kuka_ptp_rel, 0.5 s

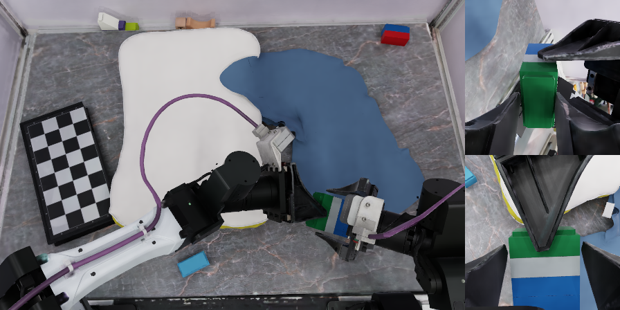R joints 1 42 45 -47 -57 -53, 186 -173 212, 37 84 -39, 93 -31 22, 75. L joints -56 98 67 9 24 -59, 196 -156 206, 14 -93 -33, -31 -36 88, 31. Camera 57 -14 884, 34 1 -94, -2 -100 -1

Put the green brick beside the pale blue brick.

R: PTP_REL {A1 -6.37, A2 1.47, A3 -0.33, A4 -5.90, A5 -5.51, A6 -9.94}
R: GRIP(75.8)
L: PTP_REL {A1 -0.08, A2 0.17, A3 0.01, A4 0.34, A5 -0.05, A6 0.09}
L: GRIP(0.0)
